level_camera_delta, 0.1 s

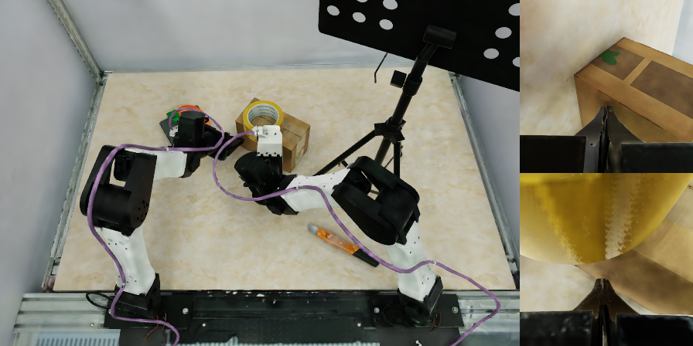R -5 908 547, 5 38 92, 100 -3 -4, 0. L -94 900 605, 43 60 68, 29 -80 52, 0. Camera 950, -3 87 48, 100 3 0

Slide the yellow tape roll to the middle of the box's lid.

R499499501500500501500 L500500500500500500500
